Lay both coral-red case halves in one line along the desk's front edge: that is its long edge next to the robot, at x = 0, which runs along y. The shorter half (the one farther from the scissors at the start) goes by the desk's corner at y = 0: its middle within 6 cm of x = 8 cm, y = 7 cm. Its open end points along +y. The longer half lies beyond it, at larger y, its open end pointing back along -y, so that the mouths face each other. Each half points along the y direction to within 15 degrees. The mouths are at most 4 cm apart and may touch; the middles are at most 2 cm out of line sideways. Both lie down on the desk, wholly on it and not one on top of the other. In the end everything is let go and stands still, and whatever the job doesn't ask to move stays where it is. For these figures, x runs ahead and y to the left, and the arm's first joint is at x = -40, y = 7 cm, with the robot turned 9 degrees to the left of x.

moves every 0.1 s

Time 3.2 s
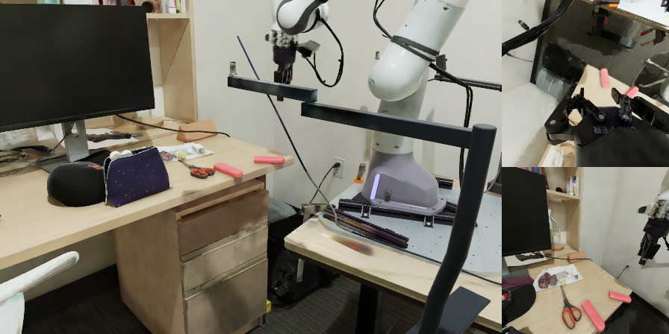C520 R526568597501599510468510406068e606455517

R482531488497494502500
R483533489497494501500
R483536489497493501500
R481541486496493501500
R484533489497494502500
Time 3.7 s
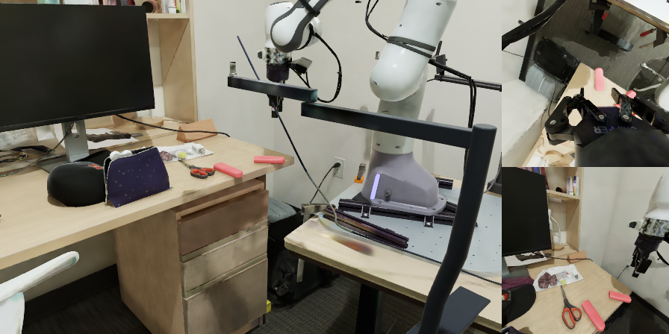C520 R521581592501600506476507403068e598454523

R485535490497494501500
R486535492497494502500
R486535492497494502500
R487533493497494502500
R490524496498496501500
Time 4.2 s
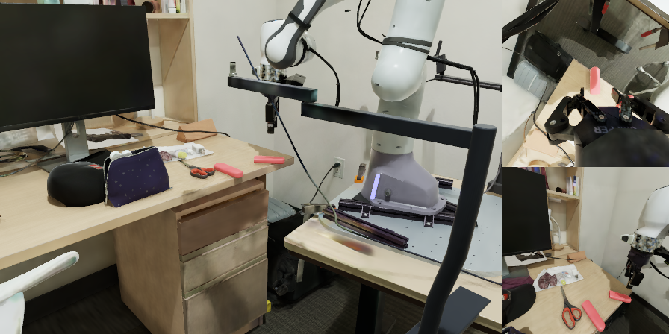C520 R517594588501600503482503402068e588455528

R492519498498497501500
R493515500498497502500
R492513501499497502500
R493512502499497502500
R493511502499498502500
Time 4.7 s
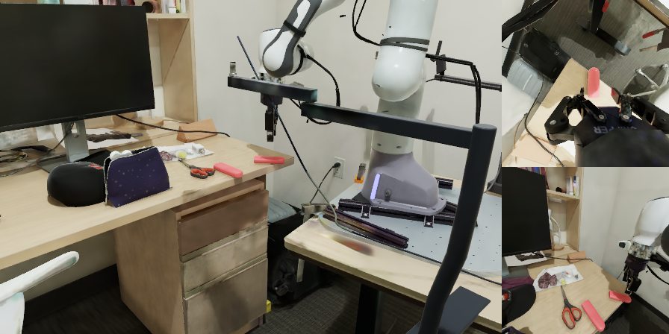C520 R517600587502600501485501401068e583456531

R493510502499498502500
R493510502
R492510502499498502500
R492507502
R493504503
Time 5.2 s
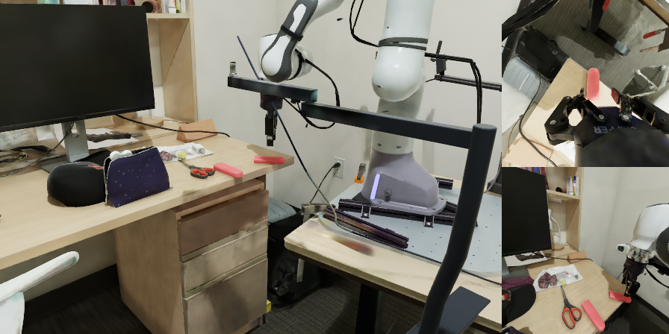C520 R517603587502600500486500401068e580456533

R493501504
R493500504
R493499504
R493499503
R495499503
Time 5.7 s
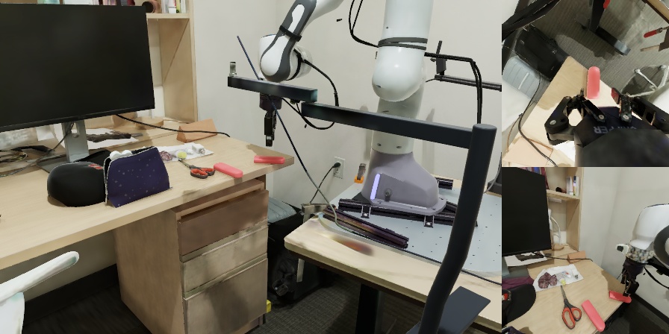C520 R515603587500600500487500401068e579457533

R496500502
R498501501
R500501501
hold
hold
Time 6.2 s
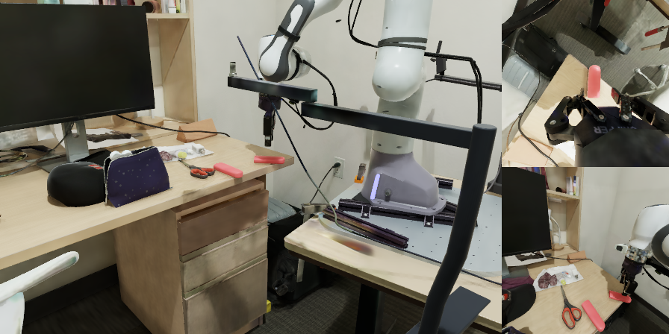C520 R515603588500600500487500401068e578457534

hold
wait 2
R500510500
R500521502
R501530501
R502536501
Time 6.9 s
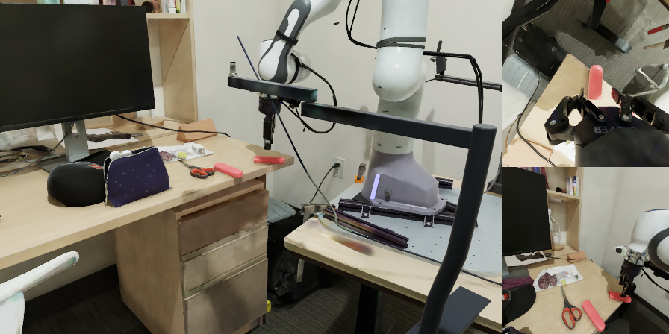C520 R515608588499600500487500401068e575458535

R502534500
R500530499
R498522499
R497516499
R496510499
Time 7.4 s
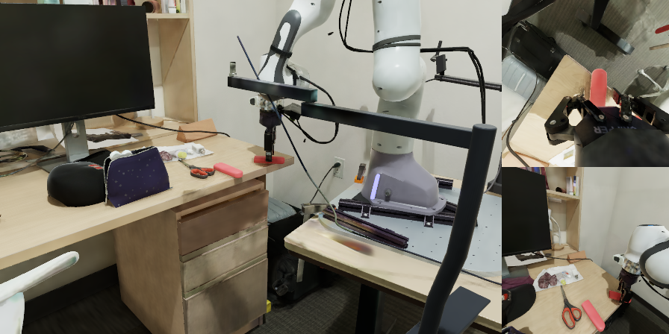C520 R516617588500600500487500401068e567462540

R497507499
R497504499
R498503499
R498502499
R499501499
